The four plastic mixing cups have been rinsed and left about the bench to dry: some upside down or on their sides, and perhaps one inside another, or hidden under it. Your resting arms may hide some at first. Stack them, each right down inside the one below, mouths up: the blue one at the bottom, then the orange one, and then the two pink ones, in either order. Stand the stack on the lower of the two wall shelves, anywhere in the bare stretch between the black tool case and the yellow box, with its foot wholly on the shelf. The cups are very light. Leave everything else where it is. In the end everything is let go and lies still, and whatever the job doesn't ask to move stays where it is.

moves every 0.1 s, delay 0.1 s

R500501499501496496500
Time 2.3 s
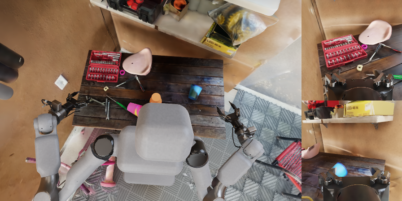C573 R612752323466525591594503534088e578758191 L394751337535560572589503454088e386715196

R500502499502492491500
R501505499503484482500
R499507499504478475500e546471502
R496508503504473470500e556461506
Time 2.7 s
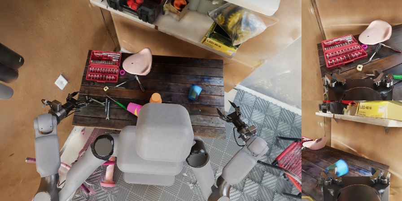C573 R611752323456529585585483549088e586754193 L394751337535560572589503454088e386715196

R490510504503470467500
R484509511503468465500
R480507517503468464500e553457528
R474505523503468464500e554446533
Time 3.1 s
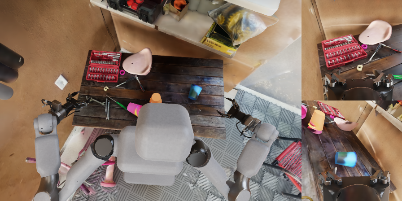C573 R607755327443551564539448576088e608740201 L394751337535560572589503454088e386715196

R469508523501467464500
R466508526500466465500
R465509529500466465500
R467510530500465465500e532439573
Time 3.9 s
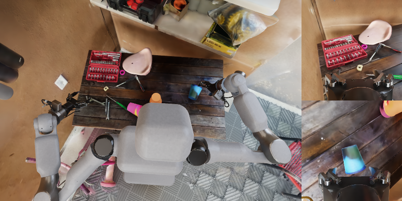C573 R586762349478595523423469555088e637698248 L394751337535560572589503454088e386715196

R492509508498486488500
R499505503499493494500
R500503501e498492503
R502502500e499494499
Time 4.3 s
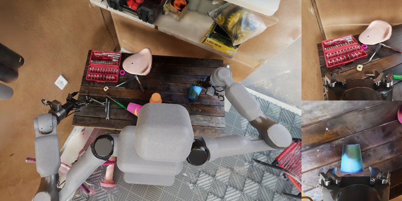C573 R582765354493598517408487536088e635689263 L394751337535560572589503454088e386715196

hold
hold
hold
hold
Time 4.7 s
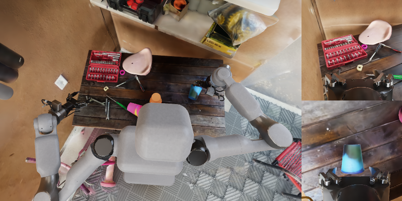C573 R582765354493598517408487536088e635688263 L394751337535560572589503454088e386715196

hold
R499505501
R498510503
R498520504
R498527506
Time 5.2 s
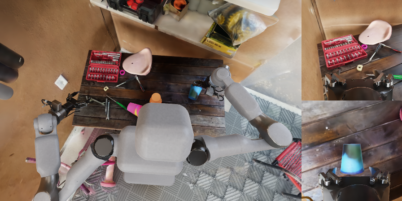C573 R581768355493598518407487535088e635688264 L394751337535560572589503454088e386715196

R498531505
R498531505
R498528504
R498525503
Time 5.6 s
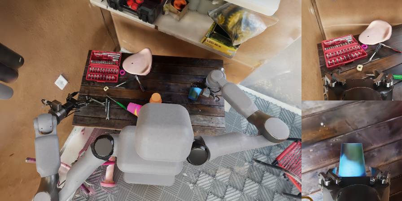C573 R580779358493598517407487535088e634688269 L394751337535560572589503454088e386715196

R499518502
R500513500
R500506501
R500503499
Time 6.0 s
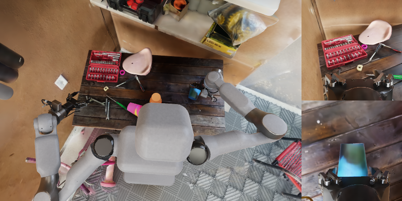C573 R580786359493598517407487536088e633688271 L394751337535560572589503454088e386715196

hold
hold
R500500500500500501479
R500500500500500501479
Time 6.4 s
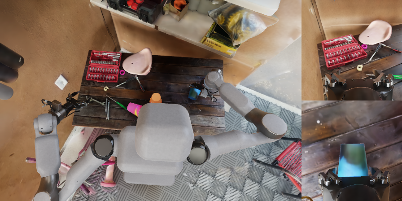C573 R580786359493598517407487536085e633688272 L394751337535560572589503454088e386715196

R501501500500500500484
R500501500500500500490
R500501499500500500490
R500500499500500500490
R500494500
R499489501500500499490
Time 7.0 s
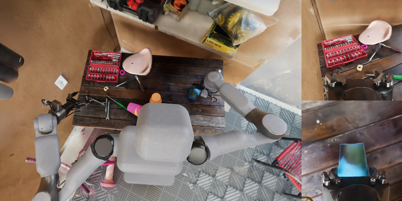C573 R580786359493598517408487536077e633688271 L394751337535560572589503454088e386715196

R495473509505500498490
R490461516509500497490
R483448524515500495490
R479443529519500493490
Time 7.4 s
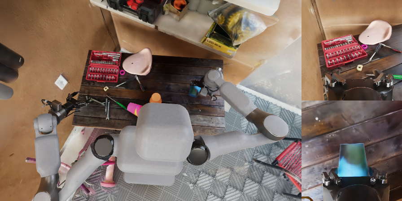C573 R579775363497597525408488536077e633686271 L394751337535560572589503454088e386715196

R472439532520499493490
R470440531520499493490
R469439531520499492490
R468440530519499492490
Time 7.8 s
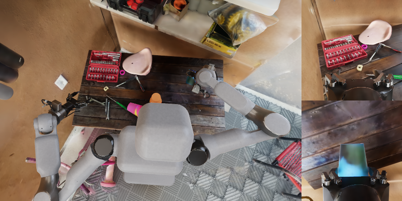C573 R569752375508586550407488534077e630680276 L394751337535560572589503454088e386715196

R467440531519499493490
R468441531518499493490
R469441532518499492490e472462525
R470440534519499492490e468460523
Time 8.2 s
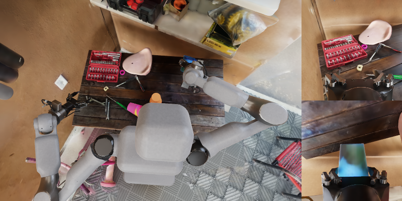C573 R557729388516569570405491531077e622670287 L394751337535560572589503454088e386715196

R473442537520499492490
R475445539519499492490
R480450545519499492490
R484451550521498492490e469479517
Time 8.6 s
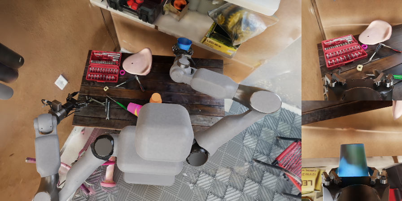C573 R547709401521548585404494527077e611658296 L394751337535560572589503454088e386715196

R496464555521498493490e475488516
R506470559521498492490
R517489556517499493490
R521501552514499495490
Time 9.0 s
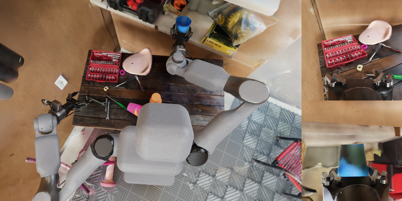C573 R545692426521514597402498522077e601655304 L394751337535560572589503454088e386715196

R521511537509499497490
R516514525506500498490
R508511512503500499490
R502508504
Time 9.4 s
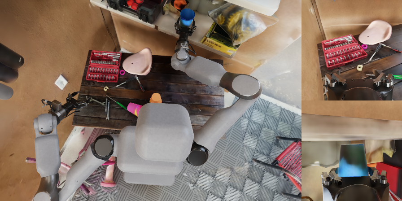C573 R551695439520501598402500520077e600660310 L394751337535560572589503454088e386715196

R499501501501499500514
R499500500500500500511e504508501
R499500500500500500509e504507501
hold
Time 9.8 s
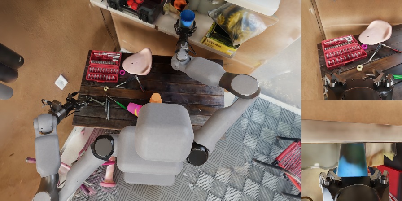C573 R552697440520501598402501520085e600663311 L394751337535560572589503454088e386715196

hold
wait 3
R499499494 L509502499498504500500
R498500489 L517504498496507500500
R495500476 L534509498493515499500e477469519
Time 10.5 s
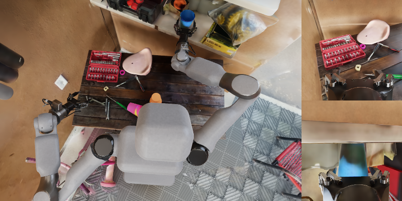C573 R552697439520500598402500520087e601663310 L396752337538561570587502451088e384713198

R493501466 L549512496490521498500e468461531
R490501458 L560517495487528496500
R489502454e513500487 L566516496488533493500
R489505450501495501500e523507482 L567517501490535490500
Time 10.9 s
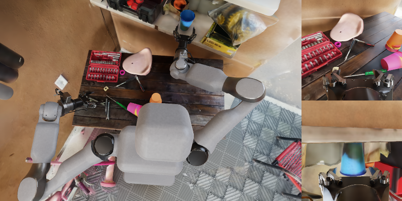C573 R550697427521500598402500521087e604661307 L414755336556566549571492430088e374703208

R488510447502491503500 L565518502491536488500
R495516444504486505500 L565518506494536485500
R499519442505482505500 L564519510497535484500
R511522443504484505500e556550433 L562522512501533485500
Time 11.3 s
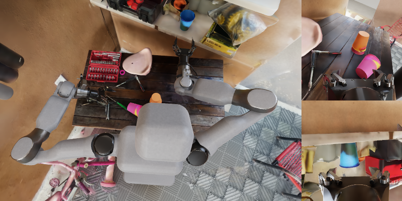C573 R547700405506494600400495506087e617668293 L446761337584554500516475404088e361700252

R516519446504485506500e552560418 L562523514504531485500
R524519453503488505500 L562524516506528486500
R528516458503490504500 L561525518508526488500
R531512462503492504500 L556522518509522490500e549511583
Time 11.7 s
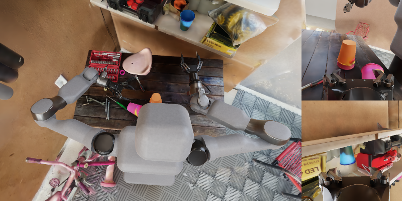C573 R555706384486487598402489484087e634690259 L472769342586537465468485407088e370702295

R535511465502494503500 L552519518509518491500e552507570
R538510465502495502500 L534516513507512495500
R543510465503497502500 L522512510505507497500
R549514465502499502500 L509507506502503499500
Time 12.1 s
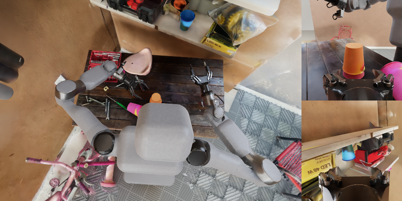C573 R568710369476482595405486473087e629715220 L491775347580532449446500416088e387706320

R550516464501499501500 L504502502e509492509
R548517466 Le505489505
R545517469500501500500 L498501501
R532513477
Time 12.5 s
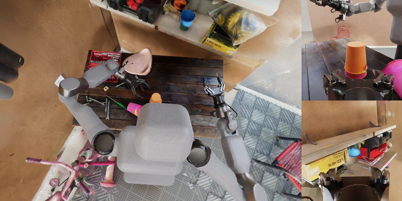C573 R585716354473479594406486470087e614721196 L492776347579532448445501417088e390705323

R523510485
R510504493
R505502498 Le502495502
Le502495502
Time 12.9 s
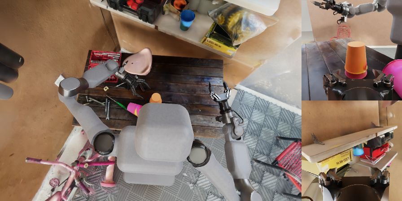C573 R593719349474479594405486471087e609720189 L492776348579532448445501417088e390705323

hold
hold
hold
L504501498
L507503495
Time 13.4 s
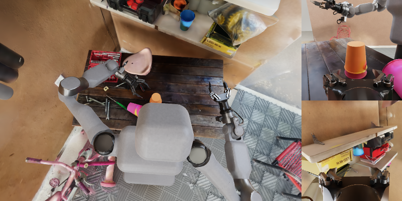C573 R593719348474479594405486471087e609720189 L492777348579532448445501416088e391704323

L514506488
L519509484
L522510481
L522510481
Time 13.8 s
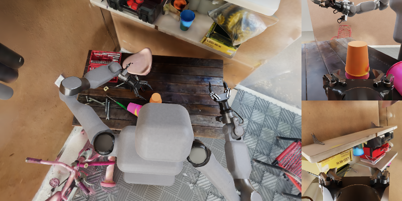C573 R593719348474479594405486471087e609720189 L498779345580532449446502416088e392704324

L521509482
L519508483
L517507484
L515507485
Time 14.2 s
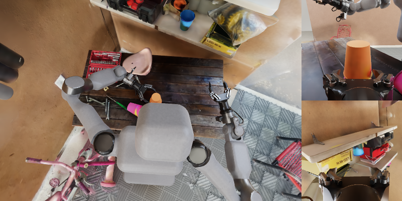C573 R593719348474479594405486471087e609720189 L506782339580532449445502416088e394706326

L511505489
L507504492e506497505
L503502495e504496503
L501501496
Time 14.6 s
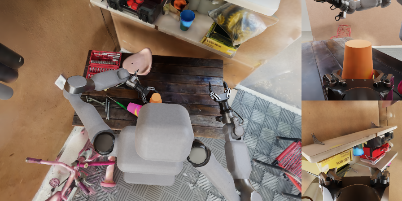C573 R593719348474479594405486471087e609720189 L510784336579532448445501416088e396706327

hold
hold
hold
hold
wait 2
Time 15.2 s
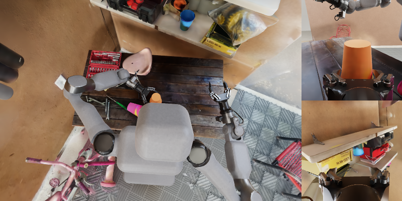C573 R593719348474479594405486471087e609720189 L510784335579532448445501417088e396706328

hold
L500500500500500500482
L500500500500500500482
L500500500500500500486
L500500500500500500490
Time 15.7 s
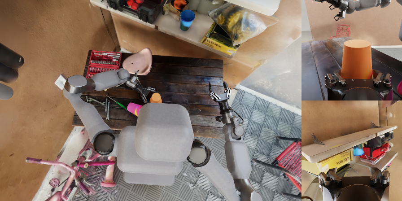C573 R593719348474479594405486471087e609720189 L510784335579532448445501417080e396706328

L500500500500500500490
L500500500500500500490
L500495500
L500490501
L500478501
L499470501
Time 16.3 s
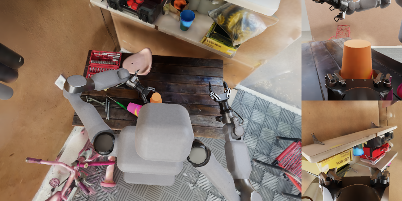C573 R593719348474479594405486471087e609720189 L511782335579532448445500417080e396704327

L501461502502501500490
L501458503
L506454511510506502490
L510455518518510504490
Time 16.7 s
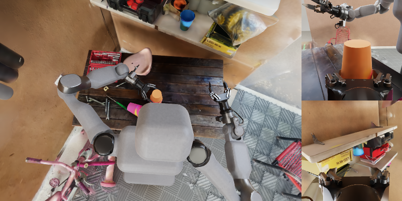C573 R593719348474479594405486471087e609720189 L511767336578535447443502418080e394695326

L518448529528514505490
L519448536534517506490
L520443541538517505490
L519442541539517503490
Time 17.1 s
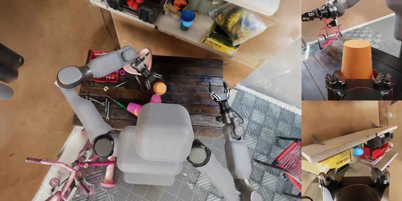C573 R593719348474479594405486471087e609720189 L517749347563561452427527438080e402679328

L517441540539515501490
L516440539538514499490
L514439538537512497490e502475488
L514439537537511496490e496484488
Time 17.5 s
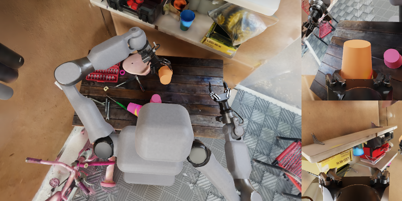C573 R593719348474479594405486471087e609720189 L523727362555581479417550477080e409662325

L514439535537509494490
L513439534537508492490
L511442535536506492490
L511445535536504492490
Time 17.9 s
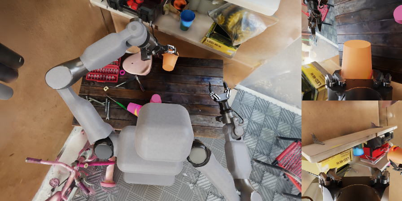C573 R593719348474479594405486471087e609720189 L528706376560579511420559514080e406657321

L512449535536502492490
L512452535535500491490e488512499
L514458539535498492490e494514505
L515464541535495492490
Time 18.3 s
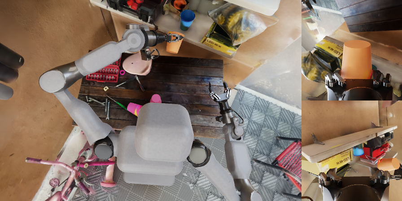C573 R593719348474479594405486471087e609720189 L534682395570550551428550549080e402659319

L518472544536492494490
L520480547536490495490
L524491551534487498490
L524498556533484499490
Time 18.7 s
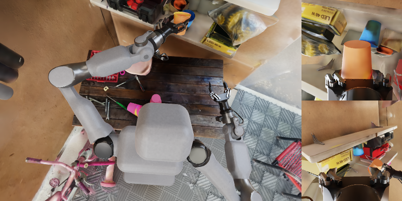C573 R593719348474479594405486471087e609720189 L541669414564507576425526560080e409663326

L524504555529483501490
L520510554525483502490
L514508540518487502490
L508508529511490502490e534528515
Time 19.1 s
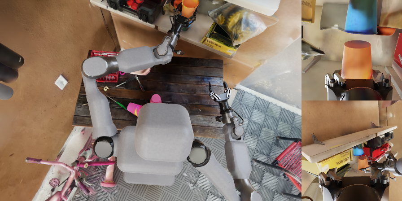C573 R593719348474479594405486471087e609720189 L551668432548476584414505550080e433666336

L500501516506495501490e513521509
L497503508
L497498503
L497498502
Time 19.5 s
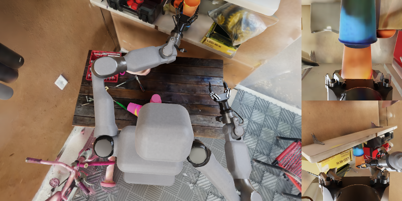C573 R593719348474479594405486471087e609720189 L554671439542468585410498544080e442673340

L497499502
L498499501
hold
hold
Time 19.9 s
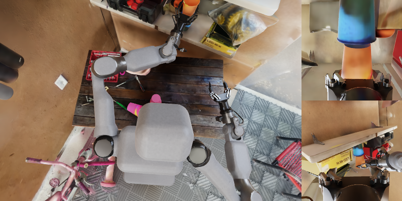C573 R593719348474479594405486471087e609720189 L553670439542468585410498544080e442673340

hold
L501504502
L502509503
L503519502e500524507
L503526501e498532508
L500533503
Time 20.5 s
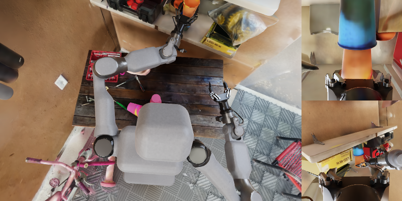C573 R593719348474479594405486471087e609720189 L554674440542467585410498544080e442678341

L499531502
L501527500
L502526499e498530504
L502519499e496532504
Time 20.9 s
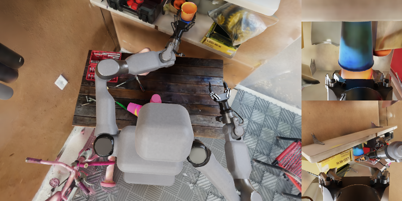C573 R593719348474479594405486471087e609720189 L554685440542467585410498544080e442686343

L498516502
L499506501499499499514
L500503500499499500509
L501503500499500500507e497513501
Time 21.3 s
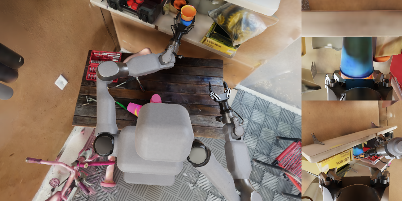C573 R593719348474479594405486471087e609720189 L553689440541468585410499543083e441694344

L501501499e497513501
L499502500
hold
L502500499
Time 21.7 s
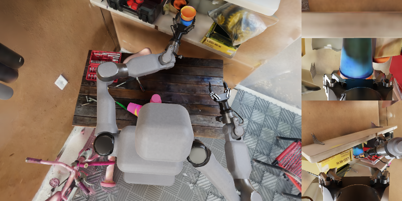C573 R593719348474479594405486471087e609720189 L553690441541468586410499543087e440696344

hold
hold
hold
hold
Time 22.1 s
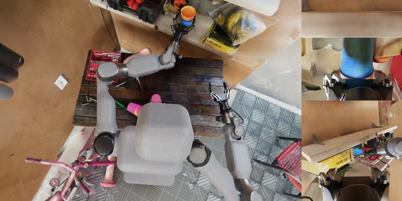C573 R593719348474479594405486471087e609720189 L554690440541468586410499543088e440696344

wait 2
L497500495
L494500490
L489500478
L486499469e476504496
